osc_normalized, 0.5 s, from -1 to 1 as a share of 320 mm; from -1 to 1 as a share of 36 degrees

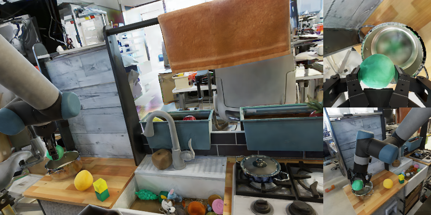R 646 435 104, 15 28 -95, -62 -72 -32, 55. Camera 179 -294 428, 86 41 -30, 37 -91 -19

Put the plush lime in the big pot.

[-0.001, 0.002, -0.043, 0.000, 0.000, 0.000, 0.65]
